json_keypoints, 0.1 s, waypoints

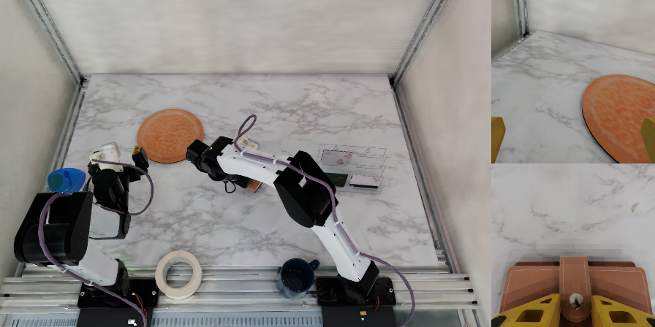R 340 -26 40, 43 -40 -81, -54 -83 12, 20. L 363 338 107, 97 18 -18, 20 -97 13, 93. Camera -164 -6 944, 51 -2 -86, -1 -100 1
{"right": {"points": [288.6, 22.1, 136.6, 351.2, -9.5, 37.2, 329.2, -42.9, 42.1]}, "left": {"points": [247.0, 316.0, 129.0, 374.6, 282.7, 114.5, 351.5, 392.3, 99.7]}}

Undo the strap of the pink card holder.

{"right": {"points": [277.4, 13.3, 158.4, 329.4, 7.4, 49.4, 322.6, -20.2, 51.4]}, "left": {"points": [247.1, 316.0, 129.2, 374.7, 282.7, 114.7, 351.6, 392.3, 99.9]}}
